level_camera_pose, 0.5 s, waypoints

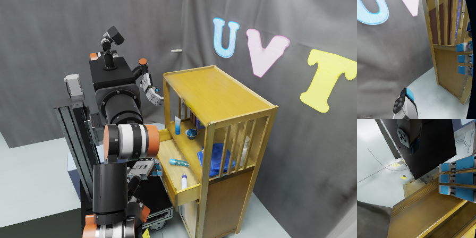R -193 970 798, 16 98 -11, -70 3 -71, 75, tips -100 -53 143, -123 -145 145, -94 -159 142, -67 -176 139. L -160 819 1589, 86 38 35, 37 0 -93, 144, tips -105 36 147, -157 205 127, -127 221 126, -94 234 127. Camera 1076, 0 56 83, 100 0 0
R452743449516598489430503429075t500500500i500500500m500500500r500500500 L460705647586538535537500407144t500500500i500500500m500500500r500500500

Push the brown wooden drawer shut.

R459743452517598489430504429077t500499500i500501500m500501500
